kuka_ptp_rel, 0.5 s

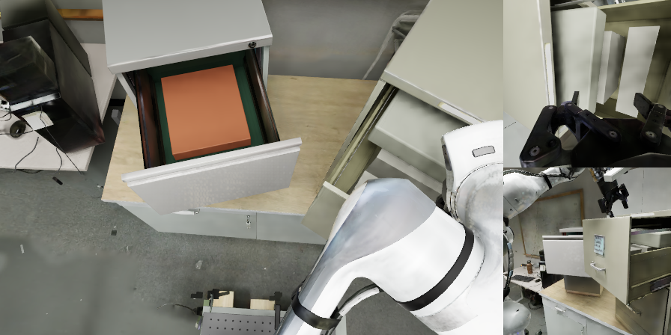R joints 6 -12 -41 -69 -4 91 -98, 400 -365 766, 44 -25 -86, -75 42 -51, 88. Camera 196 -58 1299, 36 3 -93, 6 -100 -1

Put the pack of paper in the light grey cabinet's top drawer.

PTP_REL {A1 -0.02, A2 1.94, A3 -1.45, A4 -0.23, A5 1.51, A6 0.42, A7 -0.81}
GRIP(87.4)
